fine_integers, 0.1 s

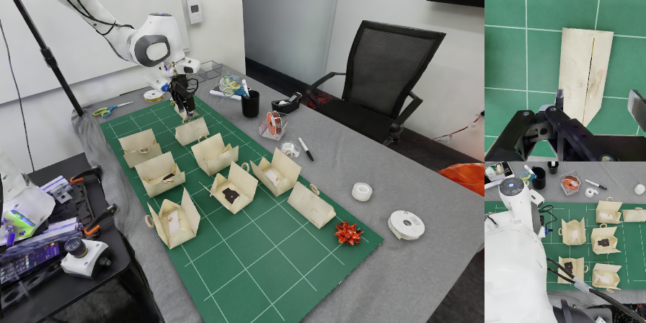R 568 107 117, 1 -2 -100, -5 100 -2, 68. Camera 270 -725 627, 40 62 -68, 81 -59 -5
56816,10719,11725,-800,31338,-293,6805

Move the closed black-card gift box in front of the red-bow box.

56165,11003,8868,-659,31450,-34,7513
